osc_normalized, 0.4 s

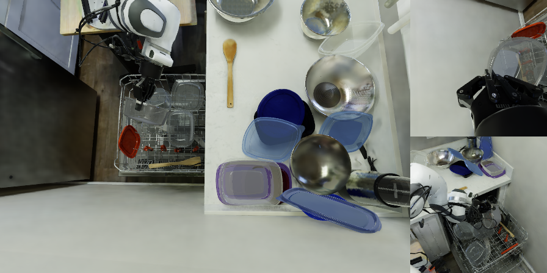R 624 110 74, 80 -45 -39, -33 21 -92, 9. Camera 859 327 752, -15 2 -99, 9 100 0

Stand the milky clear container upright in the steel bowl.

[-0.300, 0.278, 0.402, 0.094, 0.239, -0.146, 0.99]
